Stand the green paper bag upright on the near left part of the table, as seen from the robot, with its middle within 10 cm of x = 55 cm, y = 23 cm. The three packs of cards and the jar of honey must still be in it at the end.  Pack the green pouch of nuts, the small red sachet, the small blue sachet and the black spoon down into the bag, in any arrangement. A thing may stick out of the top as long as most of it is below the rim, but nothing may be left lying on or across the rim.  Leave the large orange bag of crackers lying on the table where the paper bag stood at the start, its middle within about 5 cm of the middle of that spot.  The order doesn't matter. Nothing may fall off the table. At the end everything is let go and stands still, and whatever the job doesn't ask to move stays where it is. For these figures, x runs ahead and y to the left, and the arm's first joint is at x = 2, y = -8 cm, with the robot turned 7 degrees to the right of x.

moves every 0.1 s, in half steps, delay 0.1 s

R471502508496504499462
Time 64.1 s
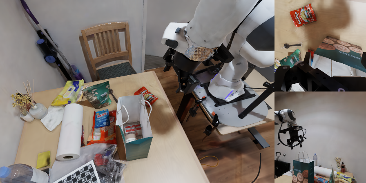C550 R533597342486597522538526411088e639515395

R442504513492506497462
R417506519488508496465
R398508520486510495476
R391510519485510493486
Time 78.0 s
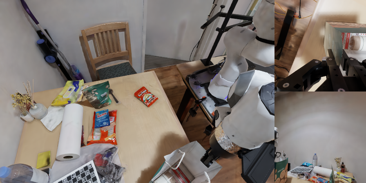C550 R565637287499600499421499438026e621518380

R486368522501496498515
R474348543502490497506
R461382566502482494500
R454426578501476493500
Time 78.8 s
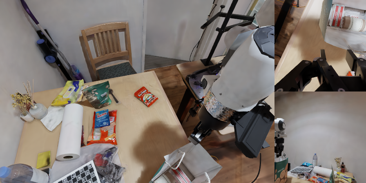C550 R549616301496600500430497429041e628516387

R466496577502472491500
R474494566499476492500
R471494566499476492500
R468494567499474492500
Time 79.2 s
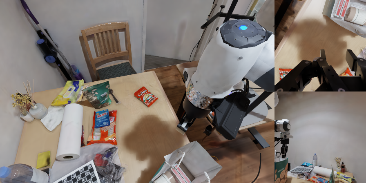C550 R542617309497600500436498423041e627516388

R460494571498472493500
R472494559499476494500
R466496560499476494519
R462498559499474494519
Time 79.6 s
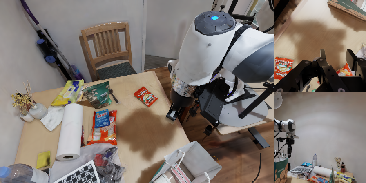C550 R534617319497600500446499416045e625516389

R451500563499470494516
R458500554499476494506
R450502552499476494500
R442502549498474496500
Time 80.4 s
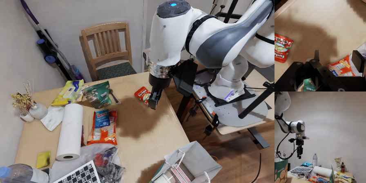C550 R520619336499600500463499407061e620516391

R420506547500470497500
R432504538500476497500
R429508539500474497500
R425508538500472497500
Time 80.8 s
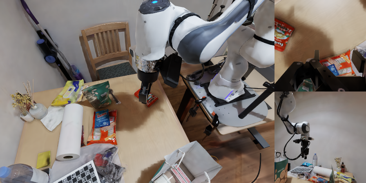C550 R510620343499600500473500404061e615517390

R417510545500470497500
R429508536498476496500
R427512539498476496500
R424514540498472496500
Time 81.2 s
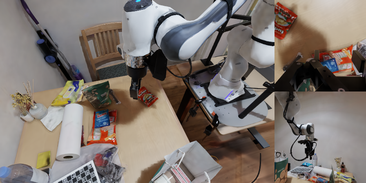C550 R500621350499600500483500402061e608520390

R418516543500470497500
R431512537500474497500
R428516538500474497500
R424518540500472497500
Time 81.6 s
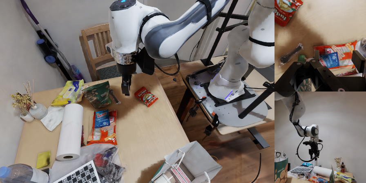C550 R489624357499600500494500400061e600523391

R417518545500470497500
R428516538501474496500
R425518541499474494500
R424520542499472494500
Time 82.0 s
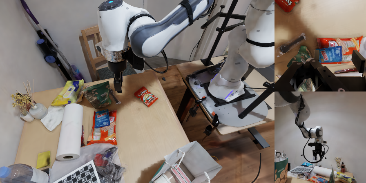C550 R479627363498600500505500400061e592527391

R420520547499470494500
R437516539501476493500
R435516541501476493500
R433516541502474491500
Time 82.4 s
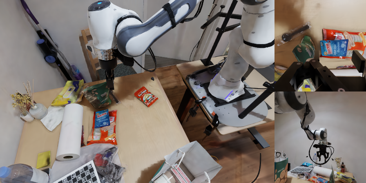C550 R470630369497600499514499401061e585532392

R427516545501470493500
R438516538501474493500
R443516534501476493500
R450514529501478493500
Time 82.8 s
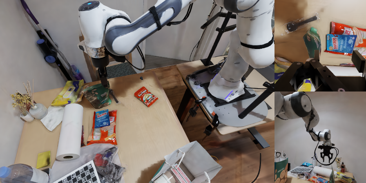C550 R459633377497600499525500403061e577538394

R456510524501480493500
R463508522501482493500
R471506518501484493500
R476506514501486493500
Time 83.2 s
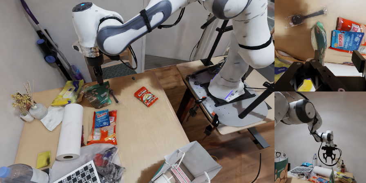C550 R454634380497600499530500405061e572543395

R481504511501486493500
R484504511501488493500
R486504512501488493500
R486504512501488493500
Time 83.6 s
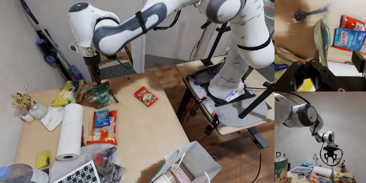C550 R450635382498600500533501406061e570547395

R491502508501488493500
R496502505499490492500
R500500503498492493500
R504498501499492494500
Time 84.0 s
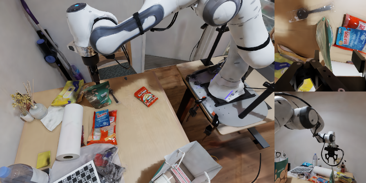C550 R448636383498600500535501406061e568549396

R506498499499492494500
R506498499499492494500
R506498499499494494500
R502500497498496496500
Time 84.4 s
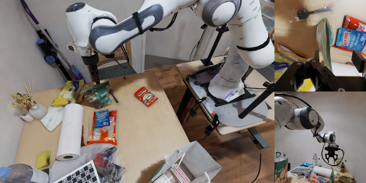C550 R449636383499600500537500407061e567550396

hold
R500502497
R501502496
R501500496
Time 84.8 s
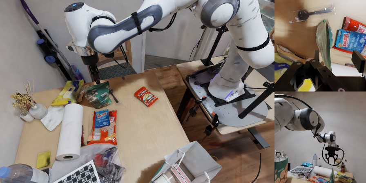C550 R448636383500600500538500408061e567551396

R501498496
R502498497
hold
hold
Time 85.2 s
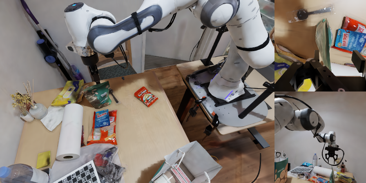C550 R448636383500600500538499408061e567551396

hold
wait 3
R493504509500494500500
R481508521500490500500
R482538519500492500500
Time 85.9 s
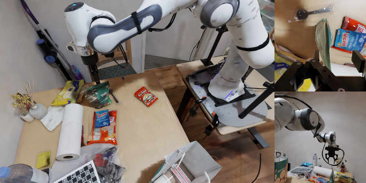C550 R448636383501600499539499408061e566551396

R483568515
R486574505
R483582499
R482582497
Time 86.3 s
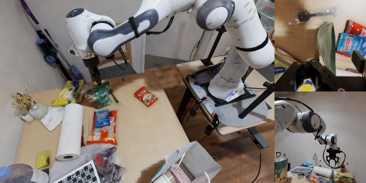C550 R448645386503600499541498409061e564555397

R484568498501498506500
R486556499502498507500
R487534500502498507460
R489516501502500507460
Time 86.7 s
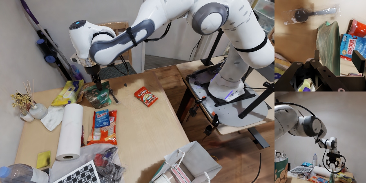C550 R447654385503600498542497409057e562558397

R492506501504500505460
R492502501504500505460
R492502501504500505464
R492502501504500505474
